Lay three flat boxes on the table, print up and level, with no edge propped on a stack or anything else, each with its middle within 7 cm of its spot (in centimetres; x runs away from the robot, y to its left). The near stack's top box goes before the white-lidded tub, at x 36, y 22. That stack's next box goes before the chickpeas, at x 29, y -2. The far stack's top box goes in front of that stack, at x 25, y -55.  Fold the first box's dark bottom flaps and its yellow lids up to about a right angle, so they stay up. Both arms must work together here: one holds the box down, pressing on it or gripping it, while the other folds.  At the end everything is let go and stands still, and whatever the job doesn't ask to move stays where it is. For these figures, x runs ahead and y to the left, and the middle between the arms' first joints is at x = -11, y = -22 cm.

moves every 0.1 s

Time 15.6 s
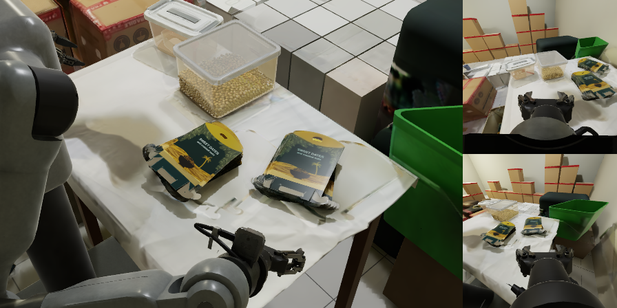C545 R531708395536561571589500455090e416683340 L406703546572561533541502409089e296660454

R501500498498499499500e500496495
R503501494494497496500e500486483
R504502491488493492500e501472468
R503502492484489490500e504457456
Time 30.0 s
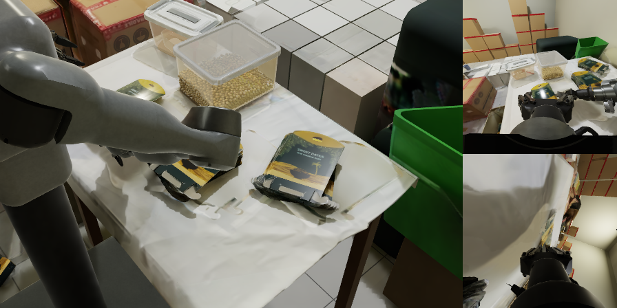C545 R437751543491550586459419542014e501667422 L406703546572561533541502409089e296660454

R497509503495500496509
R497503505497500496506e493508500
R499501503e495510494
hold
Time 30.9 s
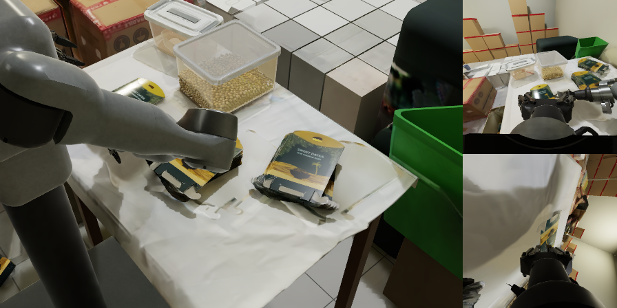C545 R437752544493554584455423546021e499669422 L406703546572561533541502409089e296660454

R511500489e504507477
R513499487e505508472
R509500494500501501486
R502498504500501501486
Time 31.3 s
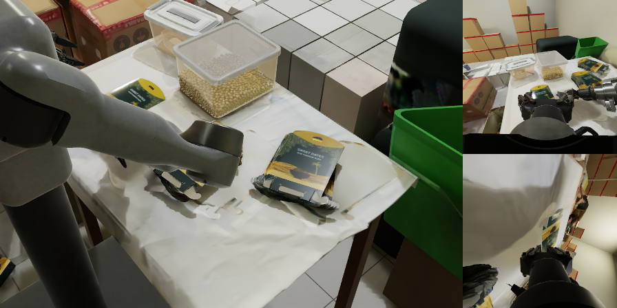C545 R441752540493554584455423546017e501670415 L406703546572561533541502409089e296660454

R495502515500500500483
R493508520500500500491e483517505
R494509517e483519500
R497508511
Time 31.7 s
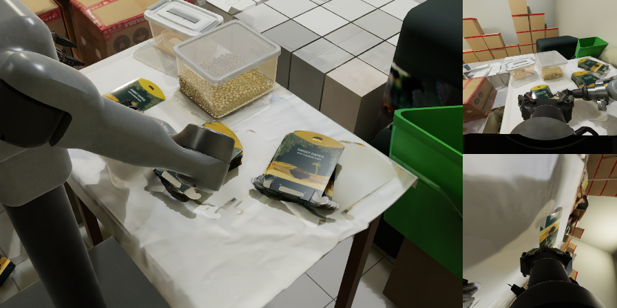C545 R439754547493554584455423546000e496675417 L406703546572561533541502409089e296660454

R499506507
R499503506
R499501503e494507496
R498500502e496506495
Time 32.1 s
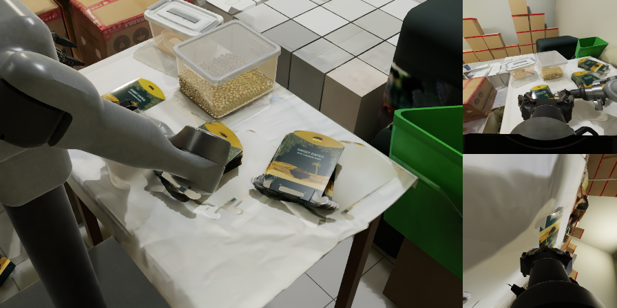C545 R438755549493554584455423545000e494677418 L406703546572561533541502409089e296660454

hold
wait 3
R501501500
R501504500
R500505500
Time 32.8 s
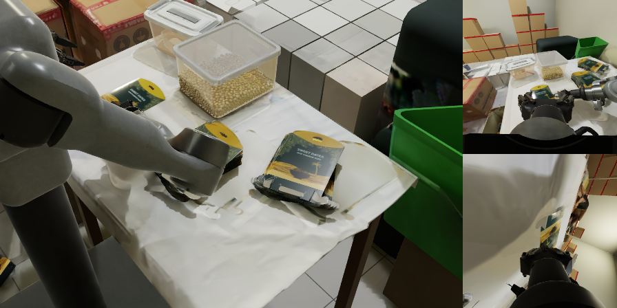C545 R439756549493554584455423545000e493678417 L406703546572561533541502409089e296660454

R499505500
R499504499
R499505498
R499507498
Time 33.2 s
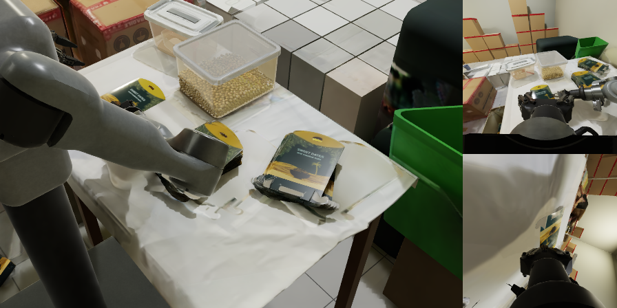C545 R439756550493553585456422545000e493678417 L406703546572561533541502409089e296660454

R500508498
R500509497
R500510496
R500510496
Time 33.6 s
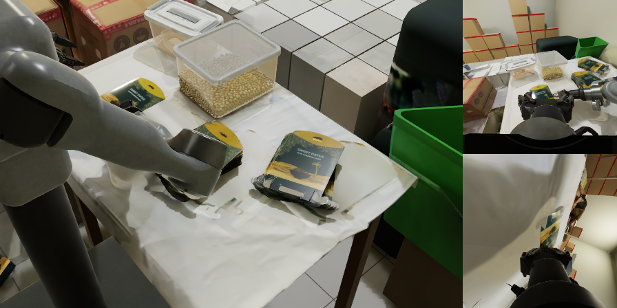C545 R438756550493552585456422544000e492678417 L406703546572561533541502409089e296660454

R500511495
R500511495
R500512494
R500512494
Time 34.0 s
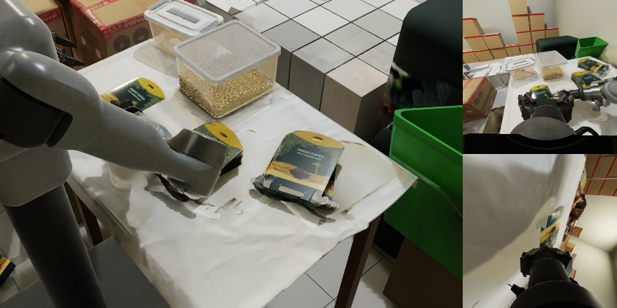C545 R438756551493551586456422543000e492679418 L406703546572561533541502409089e296660454

R500513494
R501513493
R501513493e502500495
R501513493497500500500 L501501499e500501501
R501514493497500500500 L504504498501503501500e501503504
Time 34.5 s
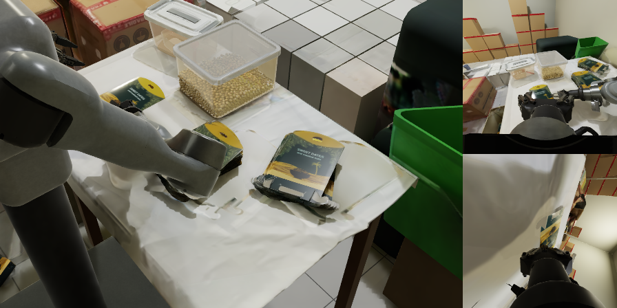C545 R438756551493551586456421543000e492679418 L406703546572561533541502409089e296660454

R501514493497500499500 L508509496502506503500e502506508
R501514492497500499500 L512513493504508504500e502509512
R501515492497500500500 L515518490505511505500e503510514
R501515492497500500500 L517522487505514507500e504512518
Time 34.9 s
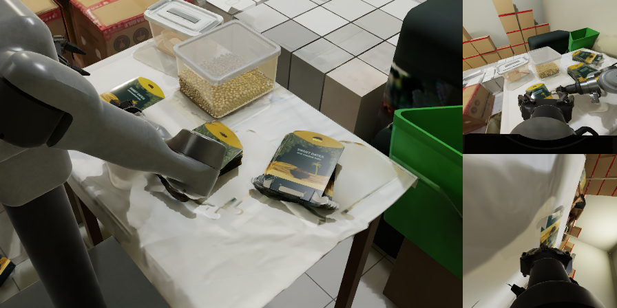C545 R438756551493551586456421543000e491679418 L411710543571565527526511404089e297663459

R501516491496500499500 L518524487505515508500e506514522
R501515491496500499500 L518526486506516509500e507514524
R501515491496500500500 L516529486508518511500e507514525
R501515491496500500500 L514531486509519512500e508513526
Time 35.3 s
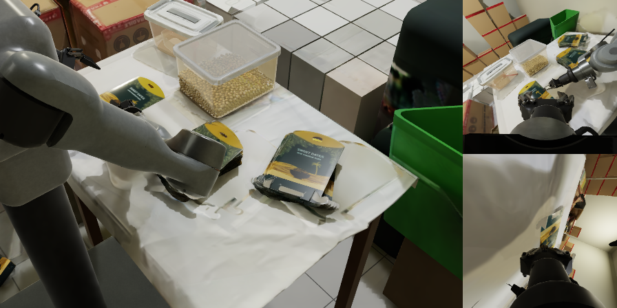C545 R438756552493551586456421543000e491679418 L417721537566573518500524403089e300669469

R501516491497500499500 L511531488509519513500e509513527
R501516491497500499500 L507532490509519514500e510512528
R501516491496500500500 L504530494510519515500e510510528
R501516491496500500500 L500529498511518516500e510509527
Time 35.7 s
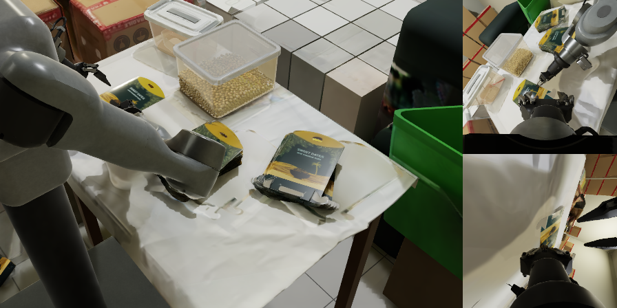C545 R438756552493550586456421542000e491679418 L419734534552584514467535412089e303673480

R501516491496500500500 L497526502511517515500e509507526
R501516491496499499500 L495523505511516515500e509505524
R501516491496499499500 L492520508511514514500e508504522
R501516491496500500500 L493515509510512513500e507503519
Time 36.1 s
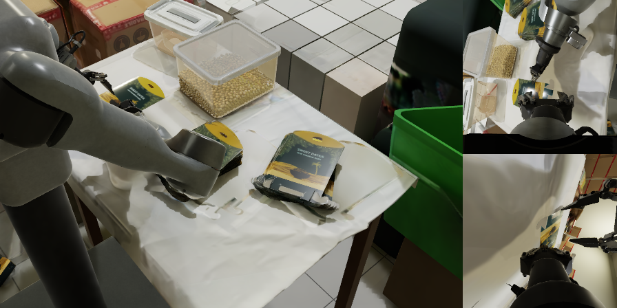C545 R438756552493550586456421542000e491679418 L416743537536591519441538429089e307675489

R501516491496500500500 L492512510509510512500e507502517
R501516491496500499500 L495508510507508509500e506501514
R501516491496500499500 L495506508505506507500e504500510
R501516491496500499500 L497503505503503504500e502500506
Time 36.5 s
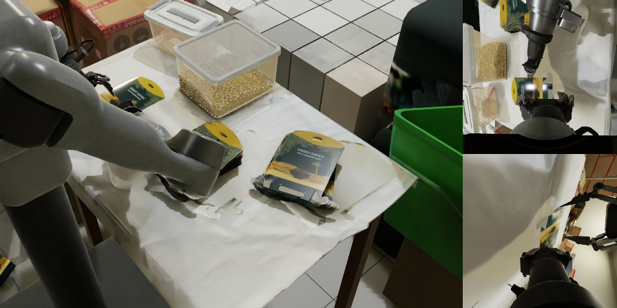C545 R438756552493551586456421543000e491679418 L413747540527593524430537439089e309676494

R502516490497500500500 L498502502e500500502
R502516490497500500500
R501517490496500499500
R501517490496500499500
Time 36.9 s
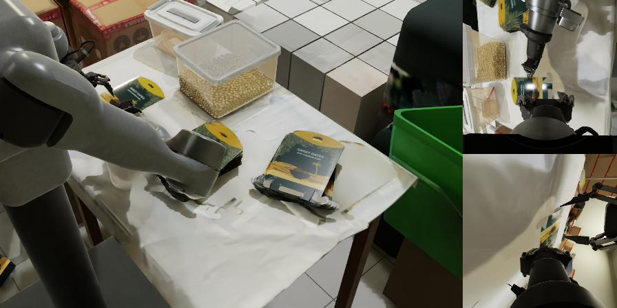C545 R438756552493550586456421542000e491679418 L413747540527593525429536439089e309676495

R502517490496500499500
R502518490496500499500
R501518490496500499500
R501518490496500499500
R502518490496500500500
R502518490496500500500
R502518490496500499500
R502518489496500499500
R502518489496500499500
R502518490496500500500 L499501501501501500492
R502518490496500500500 L497502502501501500492
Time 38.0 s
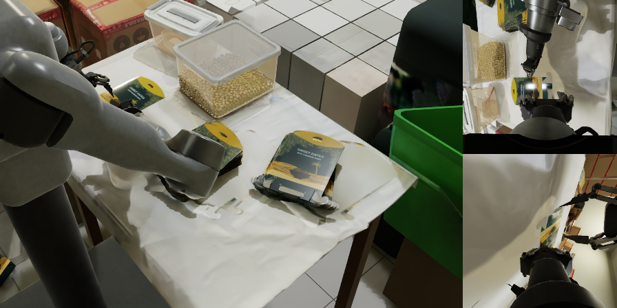C545 R438756552492550587456421542000e491679418 L413747541527593525429537440085e309676495

R502518489495500499500 L495503502500500500494
R502518489495500499500 L496502501
R502518489495500499500 L497502501500501500492
R502517489496500499500 L497503501500501500492
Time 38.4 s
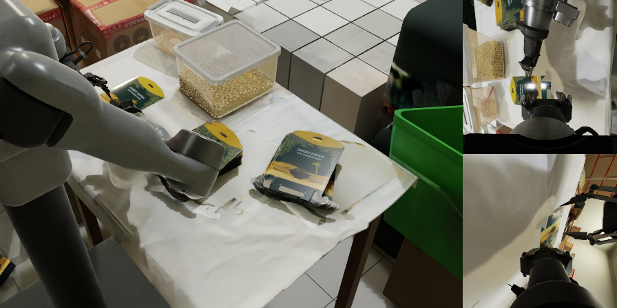C545 R438756552493550586456421542000e491679418 L411748542527593525428537441078e308675494

R502517489496500500500 L495503502500501500494
R502517489496500500500 L497502501
R502518489496500499500 L497502502500500500491
R502518489496500499500 L497503502499500500492
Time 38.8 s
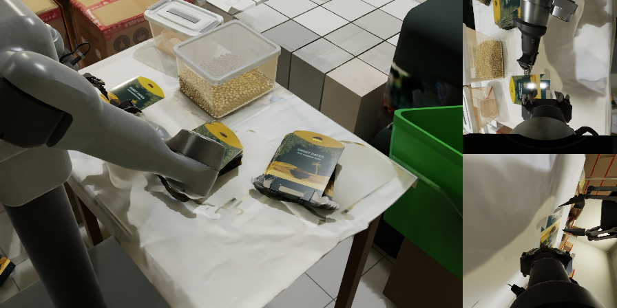C545 R438756552492550586456421542000e491679418 L409749542527593525428537441070e307674494

R502519489496500499500 L495504502499501500494
R502519489496500500500 L497502502
R502519489495500500500 L496502501500500500491
R502519489495500499500 L496502501500500500492
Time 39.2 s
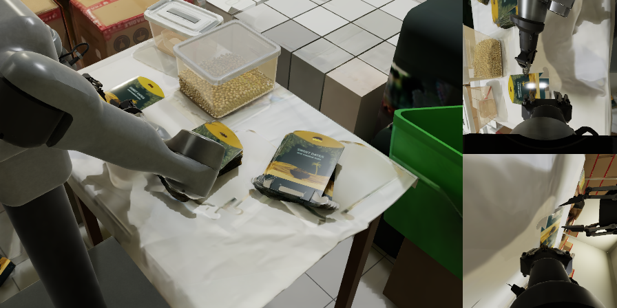C545 R438756552492549587456420542000e491679418 L408750543527593524427537442064e306673494

R502518489495500499500 L495503501500501500494
R502518489495500499500 L498502501
R502518489496500499500 L498503501
R502517489496500499500 L498503501
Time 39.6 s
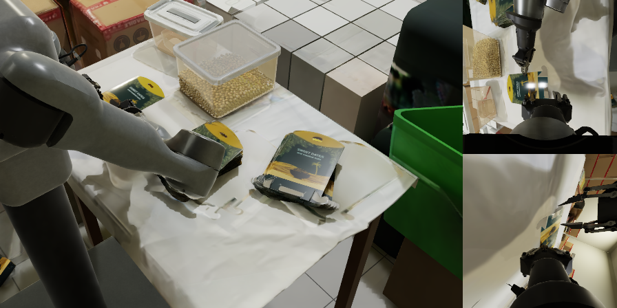C545 R438756552492550586456421542000e491679418 L407751544527593524427537443058e305672494

R502517489496500499500 L498504501
R502518489496500500500 L499504500
R502518489495500500500 L500503499
R502518489495500499500 L501503499
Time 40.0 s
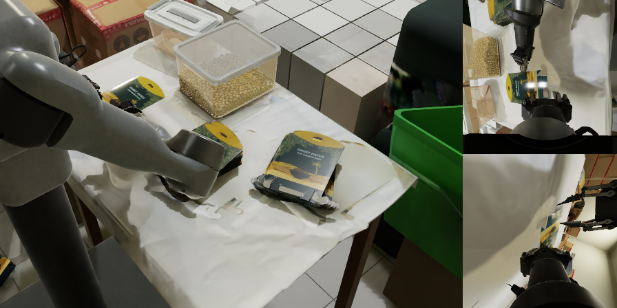C545 R438756552492550586456421542000e491679418 L406752544527593525427537443058e305672493

R502518489496500499500 L501504498
R502518489496500499500 L501504498
R502518489496500499500 L500500500
R502518489496500499500
R502518489496500499500
R502518489496500499500
R502519489496500500500
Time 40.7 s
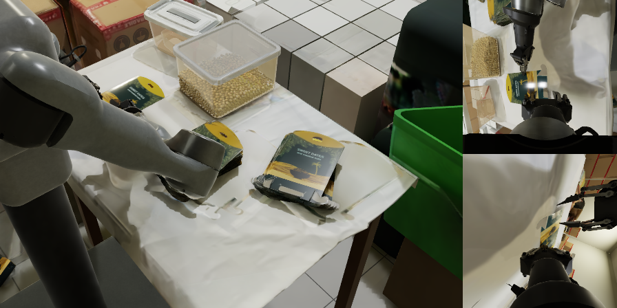C545 R438756552492550586456421542000e491679418 L406753544528593525427537443058e305672493

R502519489496500500500 L503500502
R502519489495500499500 L506500505
R502519489495500499500 L508500507
R502518489495500499500 L508500507
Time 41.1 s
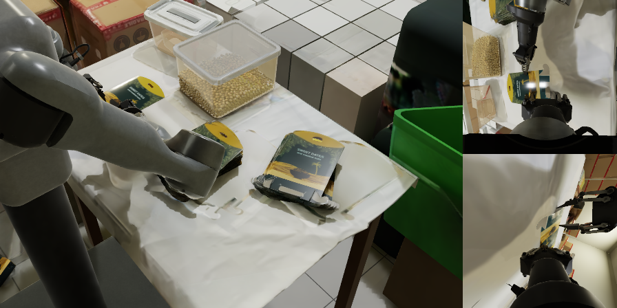C545 R438756552492550587456421542000e491679418 L408753546527593524427537443058e307673495

R502518489495500499500 L506500504
R502518489495500499500 L503499502
R502518489496500500500 L501497500
R502517489496500500500 L501495500
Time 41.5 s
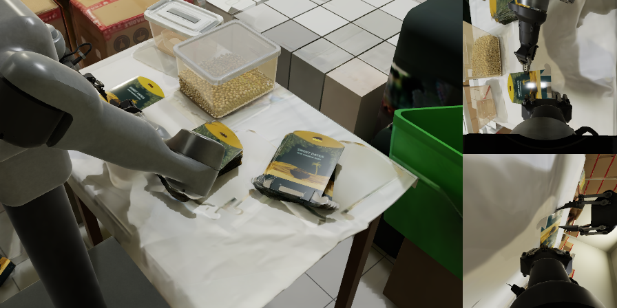C545 R438756552492550586456421542000e491679418 L409752547527593524427536443058e307674496

R502518489496500499500 L502493501
R502518489495500499500 L503491502
R502518489495500499500 L503493502
R502518489496500499500 L504494502
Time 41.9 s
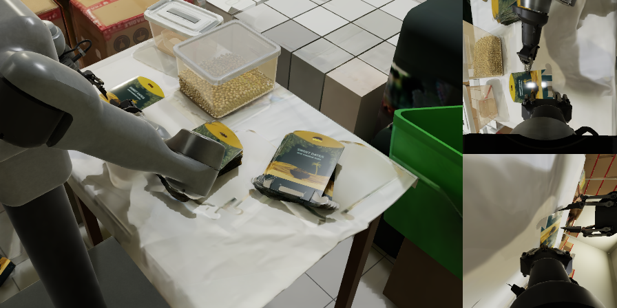C545 R438756552492550586456421542000e491679418 L409751547527593524426536443058e307673496

R502518489496500500500 L502497500
R502518489496500500500 L500499498
R502518489496500499500 L499503498
R502518489495500499500 L500506498
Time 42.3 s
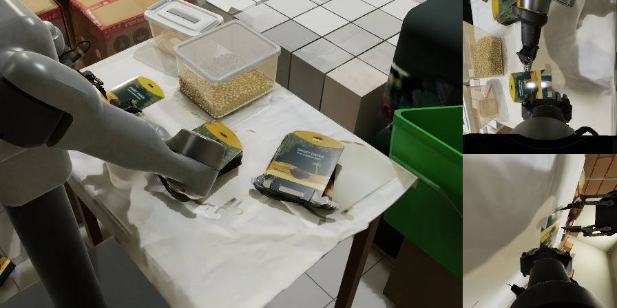C545 R438756552492550586456421542000e491679418 L409751547527593524427536443058e307673496

R502518489495500499500 L502505500
R502518489496500499500 L503504501
R502518489496500499500 L505497504
R502518489496500499500 L507492505
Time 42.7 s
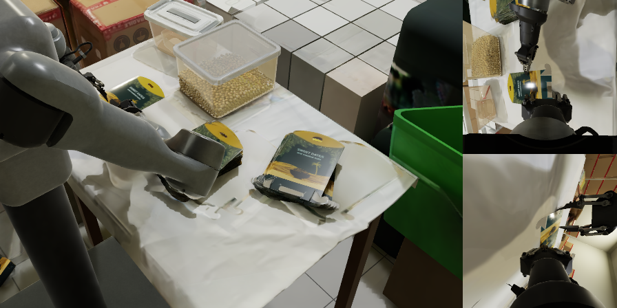C545 R438756552492550586456421542000e491679418 L409752547526594523426535442058e308674497

R502518488496500500500 L509487507
R502518488496500500500 L511484509
R502519489495500499500 L513486511
R501520489495500499500 L515488513503500498500
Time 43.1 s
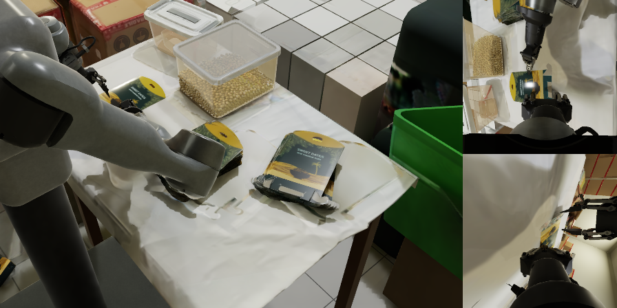C545 R438756552493550586456421542000e491679418 L411748550526594524426535442059e310675499

R501519488496500500500 L516490513502500498500
R501519488496500500500 L512495508
R501519488495500499500 L509498508
R501519488495500499500 L508499506
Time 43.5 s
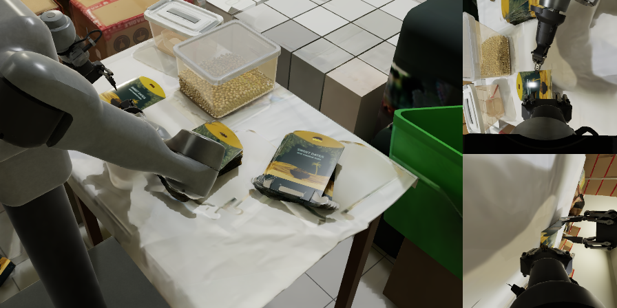C545 R438756552493549587456421542000e491679418 L415746553527593525427537443058e313677502

R500519488495500500500 L504499503
R501519488495500500500 L502499501
R501519488495500499500 L500497499
R500518488495500499500 L499494498
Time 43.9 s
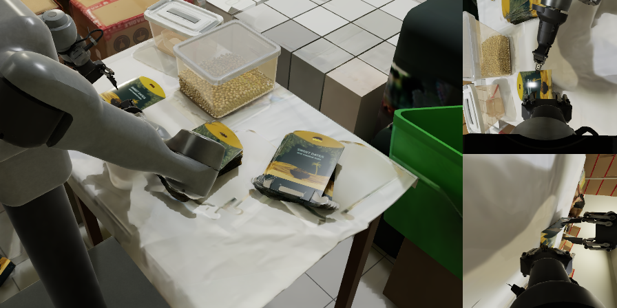C545 R438756552493550586456421542000e491679418 L416746554527593524427536443058e314676503

R501518488495500500500 L497482497
R501518488496499500500 L497472496e490485510
R500518488496499500500 L500480499e493488509
R501519488495500499500 L502492499
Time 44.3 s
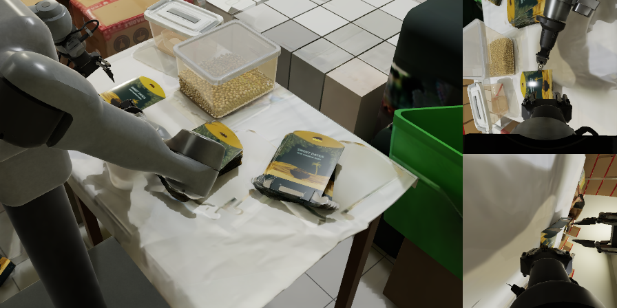C545 R438756552492550587456421542000e491679418 L415739553527593525427537443058e311673506

R501519488495500499500 L501499498
R500519488495500499500
R501519488496500499500
R501519488496500500500
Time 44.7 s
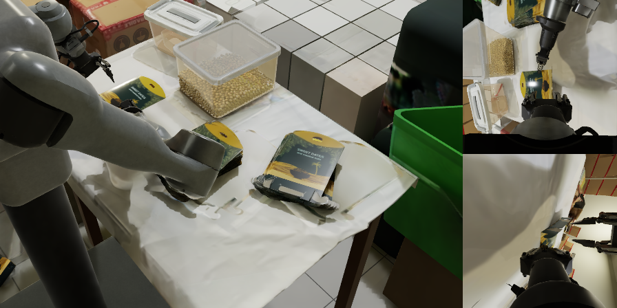C545 R438756552493550587456421542000e491679418 L415739553527593525427537443058e311673506

R501519488495500500500
R501519488495500499500
R501519488495500499500
R501519488495500500500 L509494506499499501500
R501519488495499500500 L518488513498498502500
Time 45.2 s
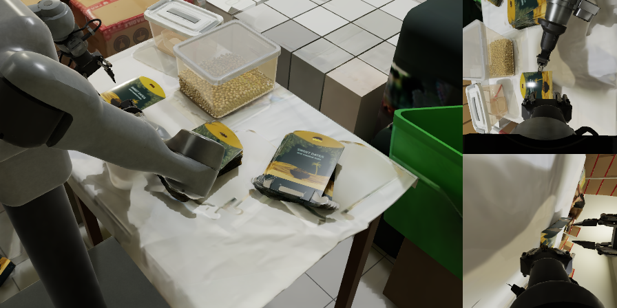C545 R438756552493550587456421542000e491679418 L417738553526594523427534441058e315674510

R501518488495499499500 L527494525493497507500
R501518488496500499500 L529505529488495513500e561502562
R501518488496500499500 L531509534488494515500e566486570
R501518488496500500500 L528511535488495516500
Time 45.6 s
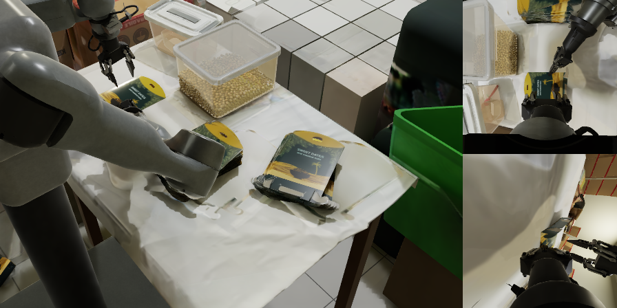C545 R438756552493550586456421542000e491679418 L430739562508599507426511433058e338673531

R501519488495500500500 L527516534488495515500
R501520488495500499500 L524520537490495516500e572462547
R501520488496500499500 L521523531492496513500e566476527
R501520488496500500500 L516524528494498509500
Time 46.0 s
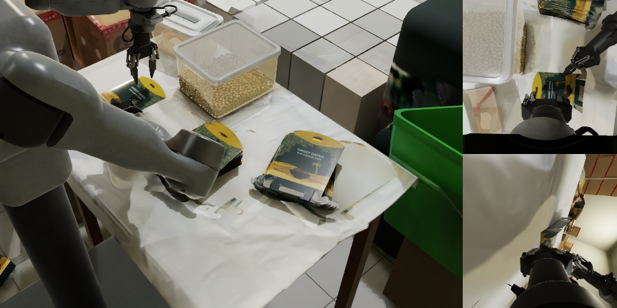C545 R438756552493549587456421542000e491679418 L441747573490599492429487431058e365661548

R501520488495500500500 L509520520495498506500
R501519488495500499500 L506514514496497505500
R501519488495500499500 L503506508498498503500e518491504
R501519488495500499500 L500502505e505492504
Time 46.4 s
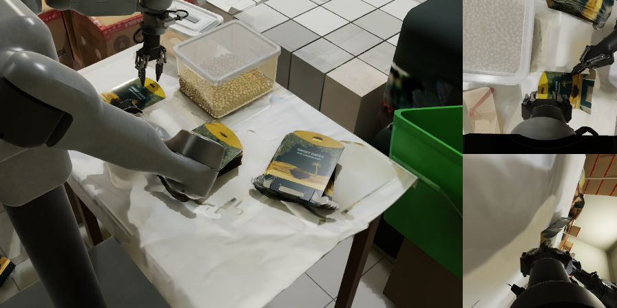C545 R438756552493549587456420542000e491680418 L444752576485598486431480430058e377661548

R501519488495499499500 L498500505
R501518488495499500500 L499500503
R501518488495500500500 L500499502
R501518488495500499500 L500499502
